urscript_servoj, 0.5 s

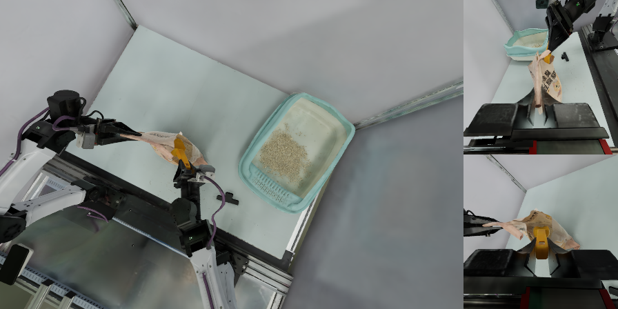R joints 48 71 46 9 14 40, 287 -15 237, 81 52 -27, 31 -77 -56, 21. L joints 3 74 58 -28 78 63, 294 163 267, 20 -97 -14, -94 -14 -31, 11. Camera 313 -176 907, 11 4 -99, 44 -90 1
servoj([0.8340, 1.2466, 0.7980, 0.1592, 0.2520, 0.7024]) # right
rq_move(193) # right
servoj([0.0441, 1.2976, 1.0061, -0.4918, 1.3665, 1.0944]) # left
rq_move(223) # left

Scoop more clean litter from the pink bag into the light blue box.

servoj([0.7811, 1.2091, 0.7617, 0.2082, 0.1909, 0.7412]) # right
rq_move(255) # right
servoj([0.0421, 1.2971, 1.0061, -0.4921, 1.3687, 1.0944]) # left
rq_move(255) # left
